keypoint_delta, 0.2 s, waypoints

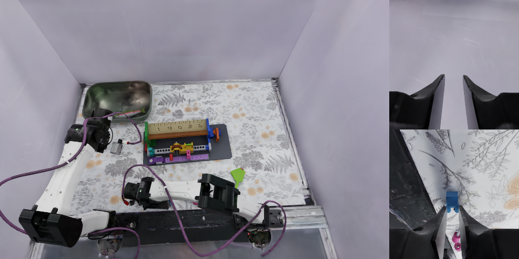R -112 949 158, 2 100 0, 4 0 100, 19. L -428 714 354, -56 76 32, -20 25 -95, 26. Camera 966, 1 88 48, 100 -1 0

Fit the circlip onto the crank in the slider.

R498469500495500519494500481 L500500500501499504499501496
